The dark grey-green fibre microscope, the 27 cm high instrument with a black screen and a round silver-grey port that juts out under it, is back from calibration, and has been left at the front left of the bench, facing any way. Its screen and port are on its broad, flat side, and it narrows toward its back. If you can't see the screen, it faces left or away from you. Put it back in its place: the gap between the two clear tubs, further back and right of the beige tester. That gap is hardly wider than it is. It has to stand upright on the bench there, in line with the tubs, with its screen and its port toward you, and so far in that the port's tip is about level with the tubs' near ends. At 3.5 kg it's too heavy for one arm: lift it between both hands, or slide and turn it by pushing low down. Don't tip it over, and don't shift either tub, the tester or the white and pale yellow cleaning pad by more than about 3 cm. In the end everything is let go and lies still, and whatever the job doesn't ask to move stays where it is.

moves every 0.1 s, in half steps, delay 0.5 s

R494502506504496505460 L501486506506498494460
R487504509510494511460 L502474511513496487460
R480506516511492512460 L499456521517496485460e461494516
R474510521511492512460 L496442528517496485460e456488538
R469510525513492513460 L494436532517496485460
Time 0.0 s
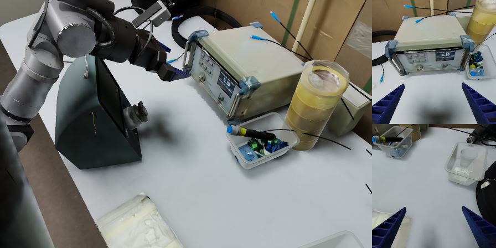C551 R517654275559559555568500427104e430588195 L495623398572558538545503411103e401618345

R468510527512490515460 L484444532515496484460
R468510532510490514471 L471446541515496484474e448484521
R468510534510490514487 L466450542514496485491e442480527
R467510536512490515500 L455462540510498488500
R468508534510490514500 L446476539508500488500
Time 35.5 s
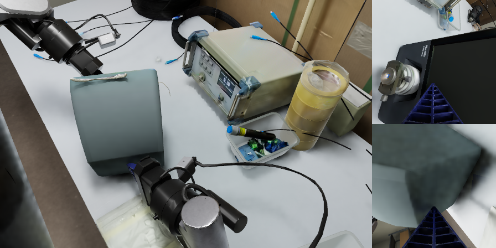C551 R463660346445536575515593467000e501609234 L456645387572560465530428437000e359573379

R492410545517502504500 L504464443488512497500
R498410544517504504500 L501464443487512499500
R500410545517506506500 L501464443485510497500
R502412544517506506500 L498466444485510497500
R507418545517508506500 L496472443485508497500
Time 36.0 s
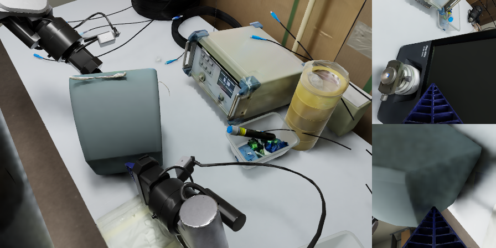C551 R462658346444536575514593466000e501608234 L456644387572561466530429437000e359572379

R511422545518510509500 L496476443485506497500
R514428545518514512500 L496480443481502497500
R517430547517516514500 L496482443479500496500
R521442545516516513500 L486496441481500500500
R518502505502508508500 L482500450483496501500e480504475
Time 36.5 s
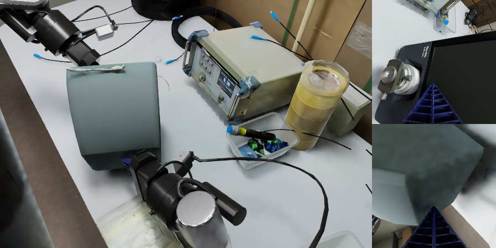C551 R461653345444535575514593467000e503607232 L456638387572560466531427438000e357569379

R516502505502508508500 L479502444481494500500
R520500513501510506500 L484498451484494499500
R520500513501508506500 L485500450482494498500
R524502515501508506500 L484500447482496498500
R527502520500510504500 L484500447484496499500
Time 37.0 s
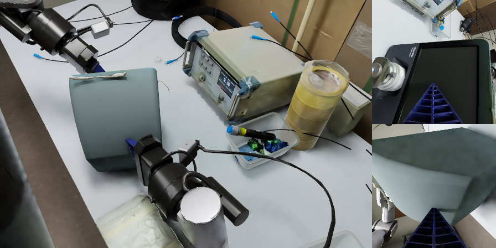C551 R464642352448523582504597475000e501608232 L456635386576556467532423445000e355568377

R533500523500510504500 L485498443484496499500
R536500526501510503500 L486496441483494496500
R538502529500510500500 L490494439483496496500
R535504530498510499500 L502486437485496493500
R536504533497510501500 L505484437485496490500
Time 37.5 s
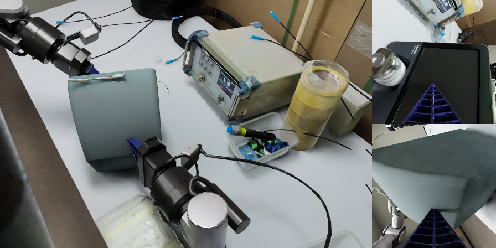C551 R465642352449519584496597475000e498610232 L454635385583551476538418458000e349569369

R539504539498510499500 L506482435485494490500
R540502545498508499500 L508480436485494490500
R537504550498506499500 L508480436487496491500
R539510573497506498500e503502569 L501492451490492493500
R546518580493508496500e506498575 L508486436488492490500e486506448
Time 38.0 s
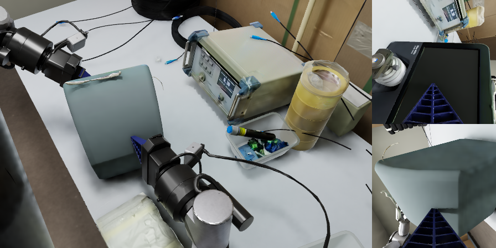C551 R467642354449518584492596474000e498610234 L450636384586549486544416469000e344569361

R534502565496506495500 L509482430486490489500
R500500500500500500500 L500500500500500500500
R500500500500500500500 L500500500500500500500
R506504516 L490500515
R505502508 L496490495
